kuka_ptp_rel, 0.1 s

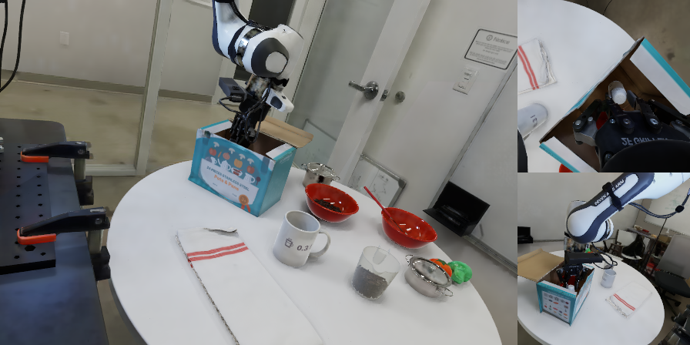R joints 11 51 8 -94 -1 135 31, 589 222 113, -20 7 -98, 23 97 2, 36. Camera 119 -518 474, 56 72 -41, 83 -49 27

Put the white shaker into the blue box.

PTP_REL {A1 0.09, A2 0.91, A3 -0.10, A4 0.53, A5 0.03, A6 0.34, A7 -0.08}
GRIP(0.4)
